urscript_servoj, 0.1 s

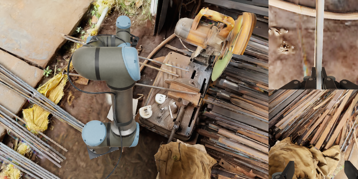R joints -73 -55 -112 -78 83 14, 375 -276 598, 47 0 -88, 2 -100 1, 88. L joints -19 -114 -112 -41 94 111, 290 707 193, -5 4 -100, -64 -77 0, 11. Camera 112 -20 1420, 12 35 -93, 94 -34 0
servoj([-1.2661, -0.9545, -1.9464, -1.3639, 1.4573, 0.2485]) # right
rq_move(0) # right
servoj([-0.3328, -1.9964, -1.9601, -0.7075, 1.6479, 1.9324]) # left
rq_move(224) # left

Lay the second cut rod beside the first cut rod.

servoj([-0.3126, -2.1218, -1.8402, -0.6851, 1.6758, 1.9985]) # left
rq_move(255) # left
